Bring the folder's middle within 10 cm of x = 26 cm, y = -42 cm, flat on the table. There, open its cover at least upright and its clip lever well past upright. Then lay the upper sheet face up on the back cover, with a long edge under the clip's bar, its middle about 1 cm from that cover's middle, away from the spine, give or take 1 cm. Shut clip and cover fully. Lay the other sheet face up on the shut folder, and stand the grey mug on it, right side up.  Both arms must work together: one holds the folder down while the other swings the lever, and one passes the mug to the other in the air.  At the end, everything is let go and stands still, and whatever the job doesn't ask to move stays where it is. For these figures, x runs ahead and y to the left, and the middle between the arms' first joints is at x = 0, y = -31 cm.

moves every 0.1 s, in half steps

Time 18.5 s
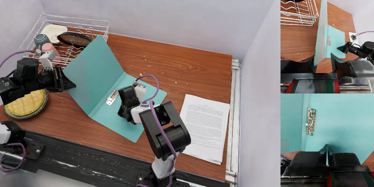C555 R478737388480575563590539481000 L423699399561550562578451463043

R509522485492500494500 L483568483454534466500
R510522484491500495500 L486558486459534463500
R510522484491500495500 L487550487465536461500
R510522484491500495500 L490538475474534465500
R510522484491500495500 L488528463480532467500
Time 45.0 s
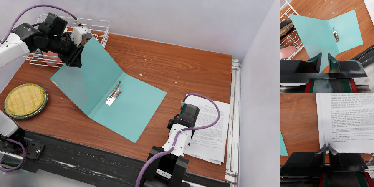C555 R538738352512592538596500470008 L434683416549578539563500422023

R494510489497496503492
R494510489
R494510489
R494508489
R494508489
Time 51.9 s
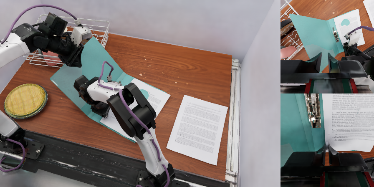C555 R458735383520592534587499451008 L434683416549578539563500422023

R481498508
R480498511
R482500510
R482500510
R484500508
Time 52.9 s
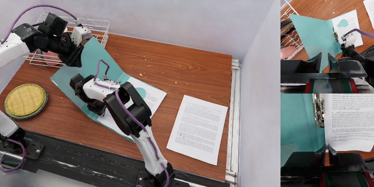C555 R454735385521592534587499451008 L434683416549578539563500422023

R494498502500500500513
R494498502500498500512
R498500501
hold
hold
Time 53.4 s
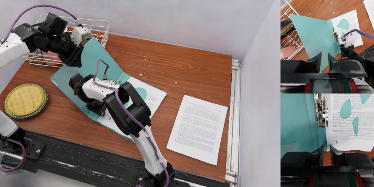C555 R454734385520592534587499451020 L434683416549578539563500422023

hold
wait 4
R500488500
R500476500
R500454500
R500438500
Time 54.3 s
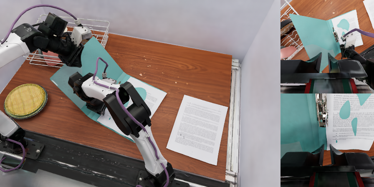C555 R453732386521592534587498452020 L434683416549578539563500422023

R511432504501496502500
R521430506504492502500
R546438521508478504500
R563438539515466506500
R557450538515472509500
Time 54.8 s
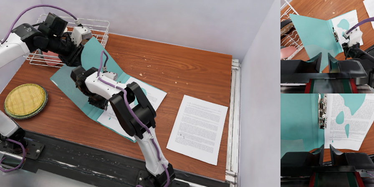C555 R459724388519591537592497460020 L434683416549578539563500422023

R557462544518466509500 L497514474507506505500
R545472548517458512500 L494526448515512509500
R535482539515460511500 L491526445518512509500
R529476548516460513500 L494516440526516507500
R524472558520460515500 L496508451532516505500
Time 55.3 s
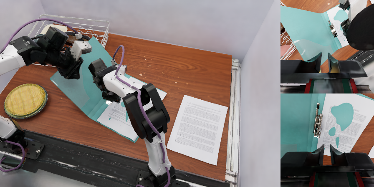C555 R471722396511589545597499477020 L432690404547579539557506418023

R520476556520458515500 L494520448535516508500
R522478565520454515500 L498530444536518512500
R521476576521452516500 L504534448539520512500
R512474571521454516500 L506530464536516509500
R511478576523450515500 L512536474539516509495
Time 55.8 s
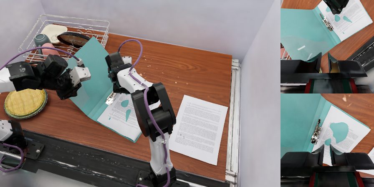C555 R479721407498586551600503498020 L431699389548576543541524412022

R511482579523448515500 L523540484542516510495
R503486570520454515500 L523532494538512508500
R503492576520452515500 L534538498539514509494
R495492582523448515500 L543540508540514508494
R486484577523452515500 L540538514536512506495
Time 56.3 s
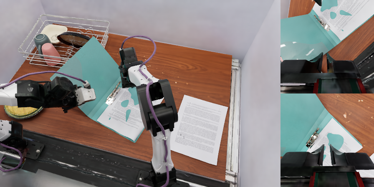C555 R484724417484583553597505522020 L435709384548571551527543414013

R478478580527452517494 L545550507537516511500
R468476578528450516494 L549548509540518508500
R464474569527454517495 L548536507538516505500
R456480570527452517493 L548546505538518508488
R451484566530448517494 L552544509538518505488
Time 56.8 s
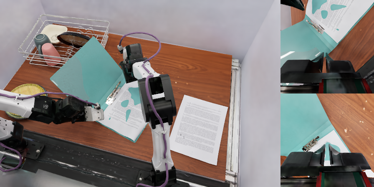C555 R482725427469579553590506544010 L441722382549567556510559420003

R453480557527456517500 L546530512533512502494
R450484552527454517493 L539534512526510500500
R448486550527452517493 L537528519522506495500
R451496548530452517500 L532532523518502493500
R455510537528452518500 L523542522512500495500
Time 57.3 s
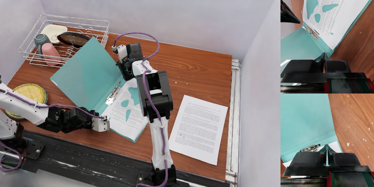C555 R476729434454574550577504564000 L446733383550563559501568426000

R464522522525456518500 L514532517509498495500
R466526512524458517500 L510520512508498491500
R472518507520466515500 L506516511506498492500
R477512501514474514500 L502520509506498495500
R477498498511482514500 L499520506
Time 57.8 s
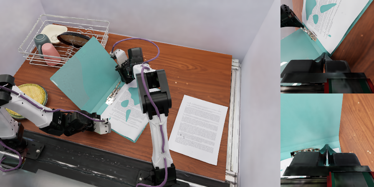C555 R473736435445569547565501576000 L447736384553558561504570429000

R478492492511486514500 L495520504
R475488482509488514500 L491520502
R470484473509490514500 L490520500498500507500
R469470466506490513500 L490520500498500507500
R468460461505492512500 L490520500498500507500
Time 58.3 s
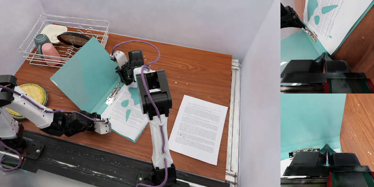C555 R473736434443566548564499577000 L448736384554557562506571430000

R464448457500492510500 L490520500498500507500
R462438457502492512500 L489520499498500507500
R459428453503494510500 L486518499498498507500
R454426444503494513500 L487520497496500508500
R448434434500494513500 L487518497496500508500
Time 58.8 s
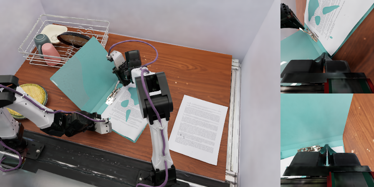C555 R470730429444566549564497577000 L448736385554556563507572431000

R443446428499492514500 L486518496496500508500
R442462423497492513500 L486518496496500508500
R447470427499494511500 L486518496496500508500
R452476433502496512500 L486518496496500508500
R456474440506498513500 L486518496496500508500
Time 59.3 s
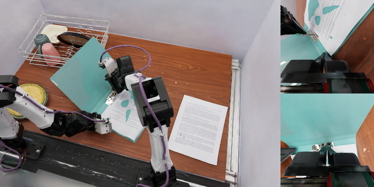C555 R463730416443569545562500579000 L448736385554556563507572431000

R455478449509500514500 L486518496496500508500
R452486451507498515500 L486518496496500508500
R456482466507496515500 L486518496496500508500
R461486475508496516500 L486518496496500508500
R468486483511498517500 L486518496496500508500
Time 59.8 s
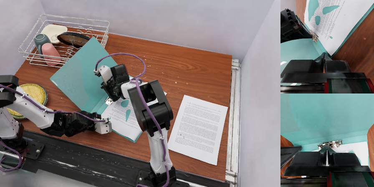C555 R460734409444570544562500578000 L448736385554556563507572431000

R470482489511498517500 L486518496496500508500
R471484490510496515500 L486518496496500508500
R473492489507494515500 L486518496496500508500
R473498486506494516500 L486518496496500508500
R474498485504494515500 L486518496496500508500
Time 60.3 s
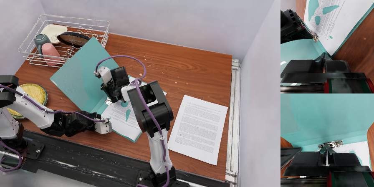C555 R459734409444567548564498577000 L448736385554556563507572431000

R474504485503494513500 L486518496496500508500
R475510482502492512500 L486518496496500508500
R475516479502492512500 L486518496496500508500
R477522478499492511500 L486518496496500508500
R478522477498492510500 L486518496496500508500
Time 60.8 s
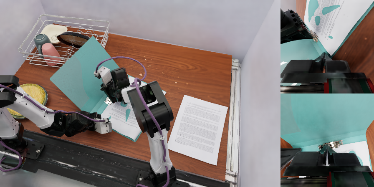C555 R459734409442565550564497577000 L448736385554555564507572431000

R480522475496494508500 L488518495496500508500
R480522475495494509500 L488518495496502508500
R480522475494494508500 L488518495496502508500
R481522474494494508500 L488518495494502508500
R481522474494492508500 L488518495494502508500
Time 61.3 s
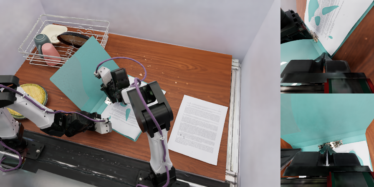C555 R458734409442564551564497577000 L448736385554555564507572431000

R481522474494492508500 L488518495495502509500
R481522474494492508500 L488518495495502509500
R485518479494492508500 L488518495495502509500
R486514483494492508500 L488518495495502509500
R491506489494492508500 L491514495496502508500
R496498495494492508500 L492512496496502508500
R497480497494492508500 L496496498494500508500
R495460497494492508500 L500482500494500508500
R495438497496492508500 L497462497490498503514
R492416499500494510500 L495442494485494497505
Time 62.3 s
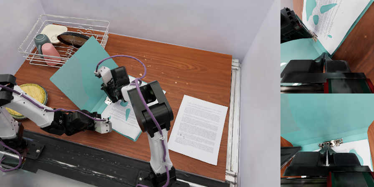C555 R459734408444568546564500577000 L447736384552560561503570429005

R515406493500502510500 L492432491476486483507
R540402485502512512500 L495426488470480473500
R566414479499522511500 L502424493471476465507
R582434474495528509500 L508426494471474462505
R584466464489530506500 L509430495475476464500
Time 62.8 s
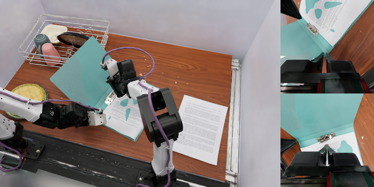C555 R469721407449568552571500570000 L441730382550568554515555418008

R584486457485532504500 L512430495475476464500
R584490454484532506500 L513424497477476462500
R578484459487532506500 L516422497478478461500
R580480462489534506514 L516420497477476459507
R580482462489536506507 L516420497474476459507
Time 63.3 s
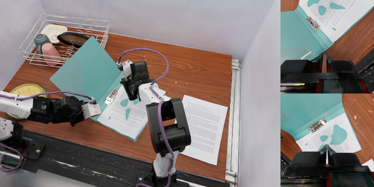C555 R486720401461575554584504554005 L438726379551571549531538413012

R570488463489532506506 L517422499478478461506
R573494463487534506500 L514418499478478461500
R575496462485536504505 L513418497477478459500
R564498465488532505506 L514420499479480463500
R569498461488534505510 L514418499478478461507
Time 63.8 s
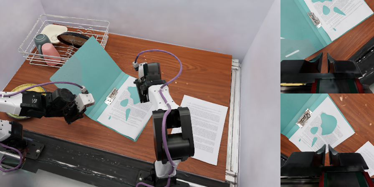C555 R501720396475580554594506535010 L435721377554573543546518413016

R571498460488536505506 L513416497477478459507
R562500465491532505500 L514422499482480463505
R568500462490536503506 L509420505481478461500
R569502461490538503506 L506420508478478461500
R560502466491534505500 L506424511482480463500
